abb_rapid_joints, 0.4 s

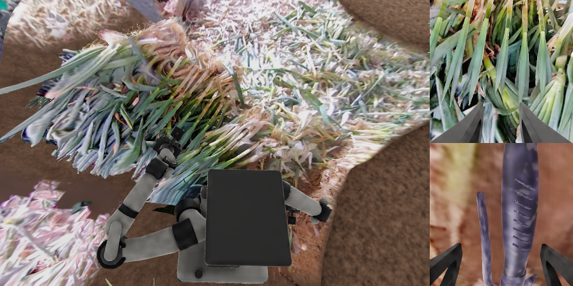R joints 13 74 -36 -87 -111 -27 -5, 134 -419 29, -1 -1 -100, 6 100 -1, 73. L joints -136 108 -104 -142 83 53 6, 275 243 663, 79 -2 -61, -33 -85 -41, 33. Camera -199 39 1558, 46 1 -89, 3 -100 0
T_ROB_R: MoveAbsJ [12.6,73.6,-36.2,-87.4,-111.0,-27.0,-4.9], vmax, fine, tool0;
T_ROB_R: g_MoveTo 73.1;
T_ROB_L: MoveAbsJ [-136.3,107.7,-103.8,-142.4,82.6,52.9,5.7], vmax, fine, tool0;
T_ROB_L: g_MoveTo 33.2;

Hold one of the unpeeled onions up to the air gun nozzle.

T_ROB_R: MoveAbsJ [12.7,71.0,-35.2,-84.6,-113.1,-27.5,-3.2], vmax, fine, tool0;
T_ROB_R: g_MoveTo 74.3;
T_ROB_L: g_MoveTo 33.8;
